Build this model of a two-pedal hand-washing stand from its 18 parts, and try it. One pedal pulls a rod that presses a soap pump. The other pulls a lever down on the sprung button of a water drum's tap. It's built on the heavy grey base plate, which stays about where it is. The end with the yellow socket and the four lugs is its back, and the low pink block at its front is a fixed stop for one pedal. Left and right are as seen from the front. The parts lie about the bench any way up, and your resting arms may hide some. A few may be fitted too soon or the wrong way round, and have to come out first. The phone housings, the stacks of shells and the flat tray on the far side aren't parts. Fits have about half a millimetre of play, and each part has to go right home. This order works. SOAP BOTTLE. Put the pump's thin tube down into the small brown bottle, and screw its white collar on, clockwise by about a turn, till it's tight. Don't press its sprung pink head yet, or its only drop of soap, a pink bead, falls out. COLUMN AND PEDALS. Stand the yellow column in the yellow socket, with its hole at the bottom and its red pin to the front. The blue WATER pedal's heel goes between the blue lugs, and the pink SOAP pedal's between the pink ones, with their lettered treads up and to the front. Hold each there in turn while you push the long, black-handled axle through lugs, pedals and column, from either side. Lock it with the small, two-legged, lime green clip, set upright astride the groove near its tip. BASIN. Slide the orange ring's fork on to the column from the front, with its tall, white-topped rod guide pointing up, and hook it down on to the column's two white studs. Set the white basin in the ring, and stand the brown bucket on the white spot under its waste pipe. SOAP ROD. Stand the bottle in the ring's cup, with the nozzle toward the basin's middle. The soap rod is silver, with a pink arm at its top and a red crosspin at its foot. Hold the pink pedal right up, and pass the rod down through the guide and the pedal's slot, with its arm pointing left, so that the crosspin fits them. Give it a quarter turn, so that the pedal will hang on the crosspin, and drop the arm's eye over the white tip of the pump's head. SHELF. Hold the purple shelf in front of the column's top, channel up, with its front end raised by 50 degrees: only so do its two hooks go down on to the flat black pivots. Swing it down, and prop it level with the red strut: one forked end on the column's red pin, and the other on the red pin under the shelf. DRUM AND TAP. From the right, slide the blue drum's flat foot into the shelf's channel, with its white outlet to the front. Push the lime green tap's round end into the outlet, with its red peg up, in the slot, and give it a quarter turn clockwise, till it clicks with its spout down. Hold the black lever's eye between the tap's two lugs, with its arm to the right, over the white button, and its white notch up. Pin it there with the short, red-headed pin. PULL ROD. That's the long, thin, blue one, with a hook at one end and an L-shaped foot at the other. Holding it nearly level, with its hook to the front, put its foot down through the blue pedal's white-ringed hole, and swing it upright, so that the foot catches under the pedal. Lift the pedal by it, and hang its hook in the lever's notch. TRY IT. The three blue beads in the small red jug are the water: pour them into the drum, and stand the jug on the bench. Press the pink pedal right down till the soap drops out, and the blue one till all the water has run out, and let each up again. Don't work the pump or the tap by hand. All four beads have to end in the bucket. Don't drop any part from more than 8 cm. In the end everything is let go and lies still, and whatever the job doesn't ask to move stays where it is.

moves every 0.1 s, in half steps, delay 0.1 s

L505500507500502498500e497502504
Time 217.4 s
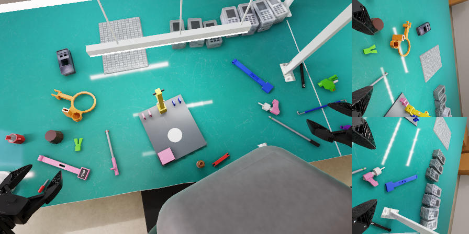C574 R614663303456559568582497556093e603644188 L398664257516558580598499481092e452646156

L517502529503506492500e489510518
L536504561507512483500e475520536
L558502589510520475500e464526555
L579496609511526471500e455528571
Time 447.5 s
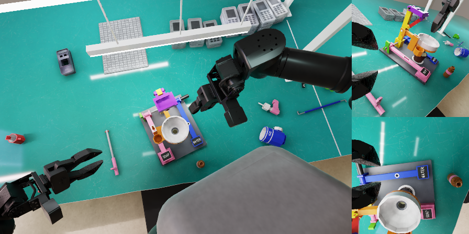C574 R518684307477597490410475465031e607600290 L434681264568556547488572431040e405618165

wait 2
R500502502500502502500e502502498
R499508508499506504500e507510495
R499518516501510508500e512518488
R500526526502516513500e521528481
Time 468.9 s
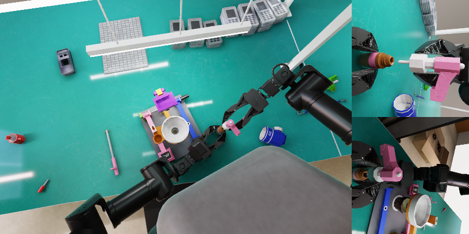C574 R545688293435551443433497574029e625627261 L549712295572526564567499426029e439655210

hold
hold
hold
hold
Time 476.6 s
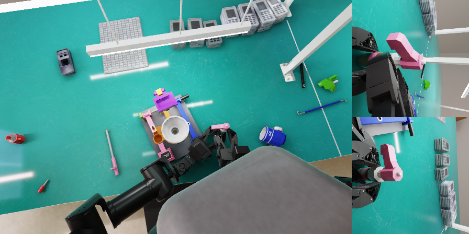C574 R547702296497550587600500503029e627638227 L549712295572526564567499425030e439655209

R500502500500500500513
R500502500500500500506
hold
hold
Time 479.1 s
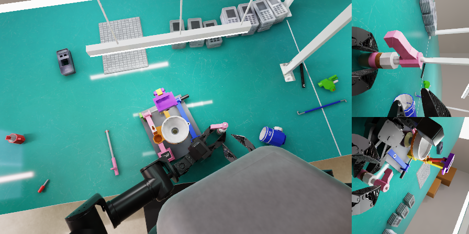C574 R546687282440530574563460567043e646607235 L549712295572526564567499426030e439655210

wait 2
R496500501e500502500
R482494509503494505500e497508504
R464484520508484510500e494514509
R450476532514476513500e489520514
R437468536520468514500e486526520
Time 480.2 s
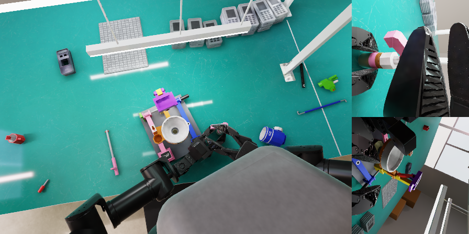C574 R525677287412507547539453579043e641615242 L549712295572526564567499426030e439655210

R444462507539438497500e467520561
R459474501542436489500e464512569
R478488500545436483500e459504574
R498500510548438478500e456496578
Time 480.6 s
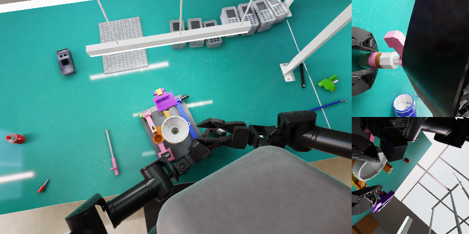C574 R514671284400505502498431573043e635619254 L549712295572526564567499426030e439655210

R519514520548440472500e456484578
R537518533546446467500e456474576
R553520546547450465500e459466570
R563518558545456465500e461462564
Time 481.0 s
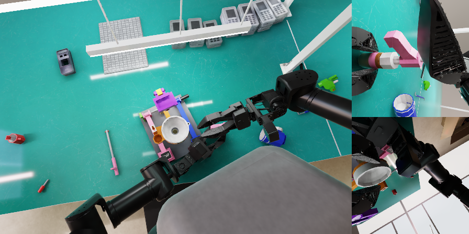C574 R520675286412531464456418537043e626616269 L549712295572526564567499426030e439655210

R566512566540464466500e466460555
R564504566536470470500e472460544
R555498560529478475500e476464534
R542496548521486481500e483472526
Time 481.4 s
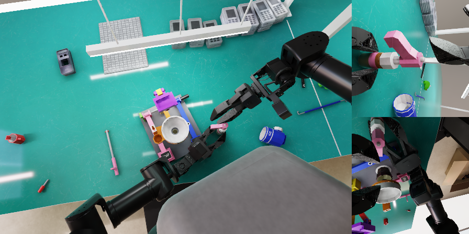C574 R534678297434561456432427501043e619609279 L549712295572526564567499426030e439655210

R527496529512492488500e489482514
R510498512505496495500e495492507
hold
hold
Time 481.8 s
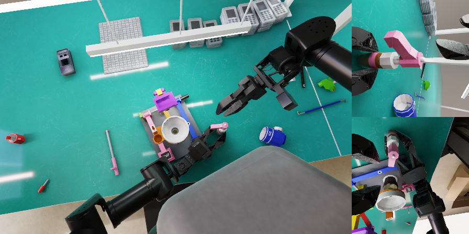C574 R539678301441569458427432491043e617606282 L549712295572526564567499426030e439655210

hold
hold
R488500490502490498500e488496508
R458508460511466494500e460488530
R431516427522434488500e424472554
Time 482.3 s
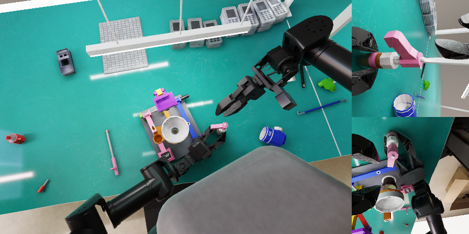C574 R537679300445571456427434486043e614604284 L549712295572526564567499426030e439655210

R432522411536408480500e391448568
R466528425549392472500e369420567
R511530459557386465500e359396553
R550520507557390461500e363386531
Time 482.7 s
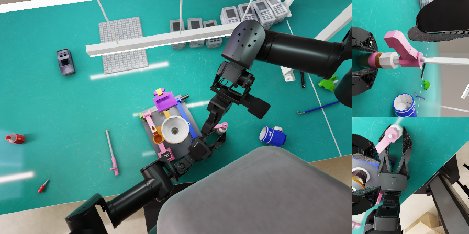C574 R528685285490589457448458426043e593593295 L549712295572526564567499426030e439655210

R571506545553404461500e379390509
R569492561544428467500e410408495
R547488547526456478500e447440491
R521492520510482490500e479476494
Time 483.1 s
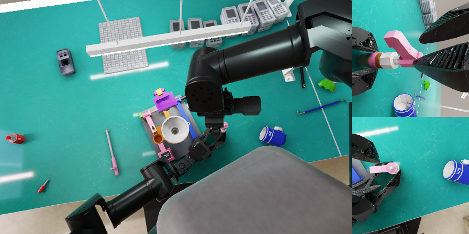C574 R540686293529596495497496400043e571575298 L549712295572526564567499426030e439655210

R506498503
hold
hold
hold
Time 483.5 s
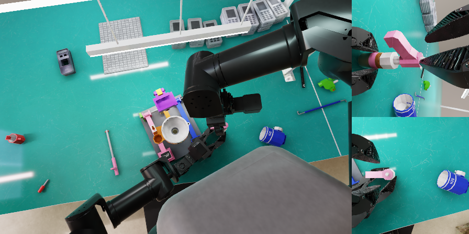C574 R541685295532595500502499400043e569572298 L549712295572526564567499426030e439655210

R504510499500500502500
R508522499501500504500
R511530498501500506500
R511528496
R511526498499502504500e508500499
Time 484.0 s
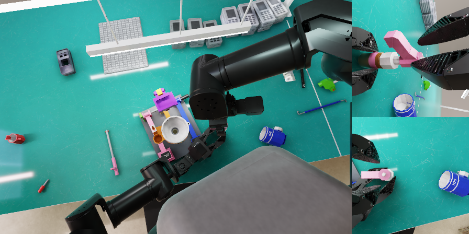C574 R543689295530595500502500400043e572574298 L549712295572526564567499426030e439655210

R509526497501502504500e508496499
R514520502502500502500
R508518501
R505518497499500504500
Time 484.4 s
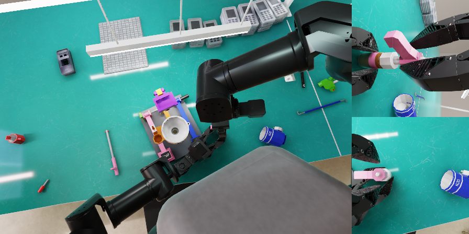C574 R545694295527596501502500400043e574575299 L549712295572526564567499426030e439655210

R503516496
R505514497
R502514498
R504514499
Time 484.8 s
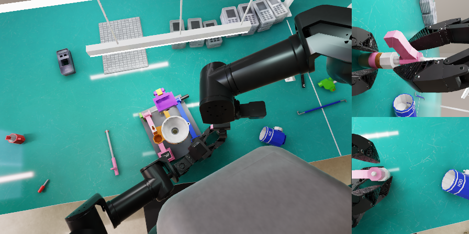C574 R546697294526597501502500400043e575577299 L549712295572526564567499426030e439655210

R502512500
R502512500
R500512500
R502510500
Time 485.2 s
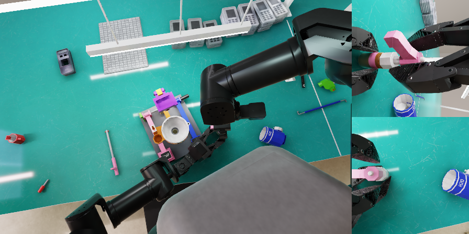C574 R546699294526597501502500400043e576578299 L549712295572526564567499426030e439655210

R502510502
R502510502
R502510502
R500508502
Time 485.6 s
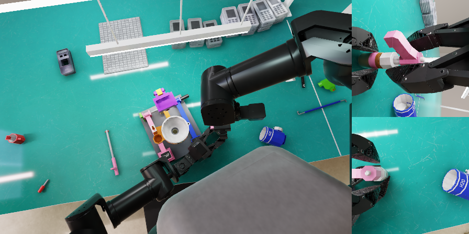C574 R547700294526597501503500400043e576579299 L549712295572526564567499426030e439655210

R500510500
R500510500
R502510502
R502510502
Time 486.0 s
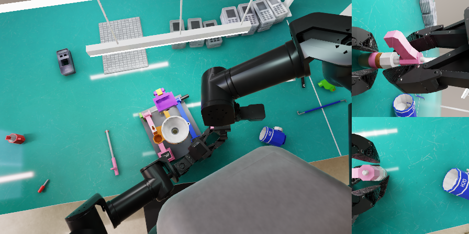C574 R547702294526597500502500400043e576580299 L549712295572526564567499426030e439655210

R500508500
R500504502502502500460
R497502504502500500460
R498502500500500502467
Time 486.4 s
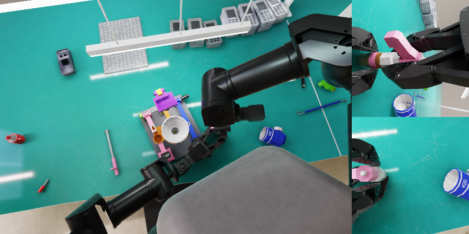C574 R547703294526597501502501400031e576581299 L549712295572526564567499426030e439655210

R498502500500500502473
R498502500500500500473
R498502500500500500473
hold
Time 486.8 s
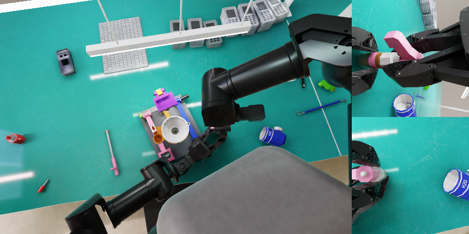C574 R547703294526597501502501400029e576581299 L549712295572526564567499426030e439655210

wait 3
R500500500502516502490
R500500498502532502490
R500500500502540502490
R500502500501540504490
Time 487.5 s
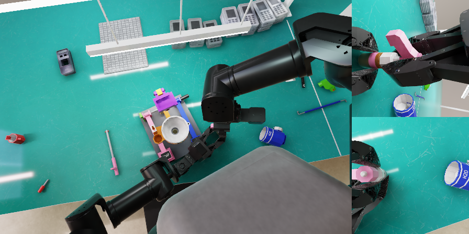C574 R547703294525597499488502401029e578581299 L549712295572526564567499426030e439655210

R500502498501538504490
R500500498501538504490
R500500498499540504490
R502502498499540504490
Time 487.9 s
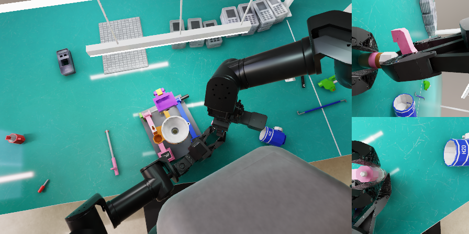C574 R547703294521598493461502408029e583581299 L549712295572526564567499426030e439655210

R502500498500538502490
R502500498500538502490
R502500498500538502490
R502500498500538500490
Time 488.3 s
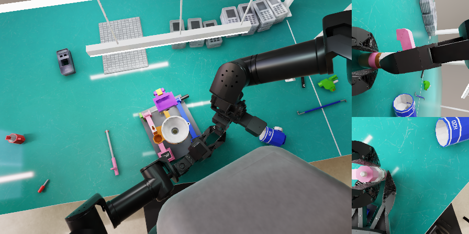C574 R547703294517598489439501421029e588582298 L549712295572526564567499426029e439655210

R502500498500538500490
R502500498500538500490
R502500498498538500490
R503500496498538500490
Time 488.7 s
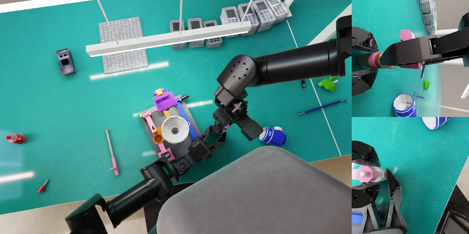C574 R547703294512598484417501444029e595582296 L549712295572526564567499426029e439655210

R501500496500538500490
R501500496500538500490
R501500496500538500490
R501500496498536500490
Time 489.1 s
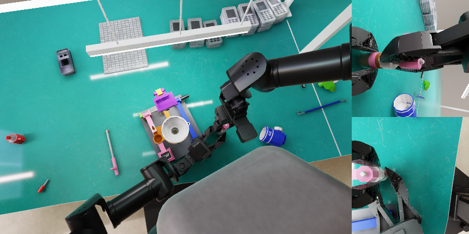C574 R547703293507598481405501470029e601583294 L549712295572526564567499426030e439655210

R501500496498536502490
R501500496500538502490
R501500496500538500490
R501500496500536500490
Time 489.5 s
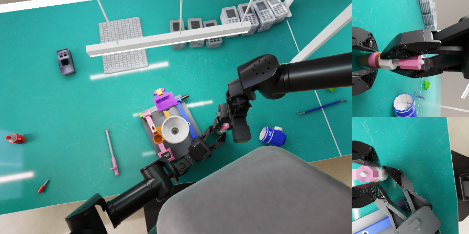C574 R547703293501598480400501498029e608584292 L549712295572526564567499426030e439655210

R500500498498538500490
R501500496498538500490
R501500496500538500490
R501500496500538500490
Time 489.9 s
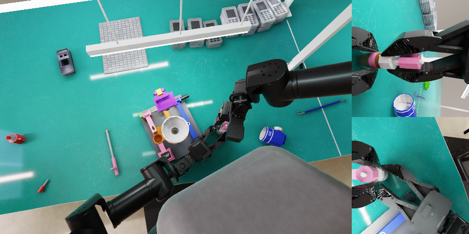C574 R546703293495598480403501526029e614585289 L549712295572526564567499426030e439655210

R501500496500538500490
R498500498500536502490
R499500496498536502490
R498500498498538500490
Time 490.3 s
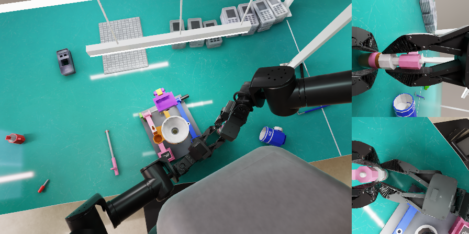C574 R546703293490598482414501551029e618586286 L549712295572526564567499425030e439655210

R498500498500538500490
R499500496500538502490
R499500496500538502490
R498498498498538500490
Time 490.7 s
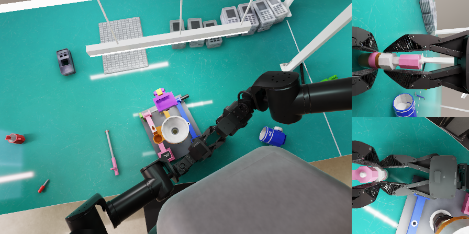C574 R546704293485598486432500573029e621588283 L549712295572526564567499425030e439655210

R498498498498538500490
R498500498500538500490
R498498498500538500490
R498498498500538502490
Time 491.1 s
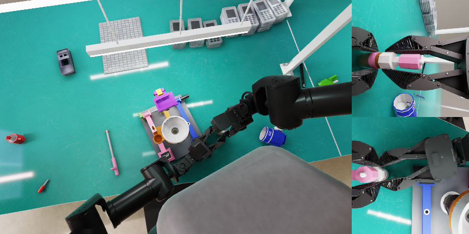C574 R546704294482598490453501588029e623590282 L549712295572526564567499425030e439655210

R498498498500538502490
R498498498498538500490
R498498500498538500490
R496500499500538502490
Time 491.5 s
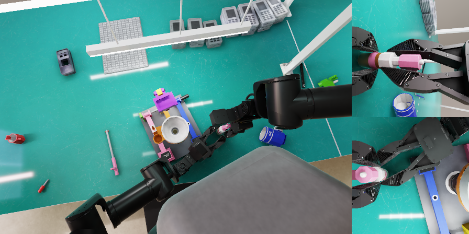C574 R546703294480598496482501598029e624594280 L549712295572526564567499425030e439655210

R498500500500538502490
R498500500498538502490
R500498502498538500490
R500498502500538500490
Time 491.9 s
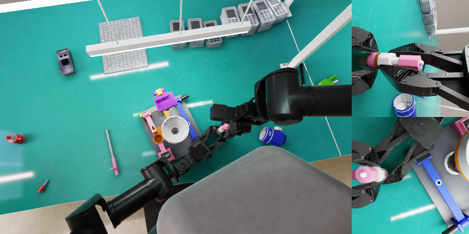C574 R546703293479598501510501599029e625598279 L549712295572526564567499425030e439655210

R500500502500522500490
R500500500500508502490
hold
hold
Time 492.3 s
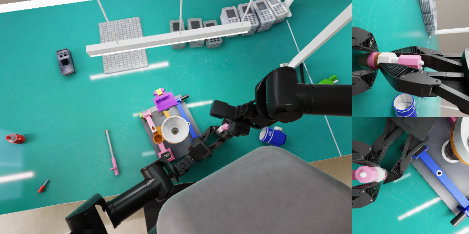C574 R546703294479598504523501597029e625600278 L549712295572526564567499425029e439655210

hold
hold
L500500500500500500518
L500500500500500500518
L500500500500500500515
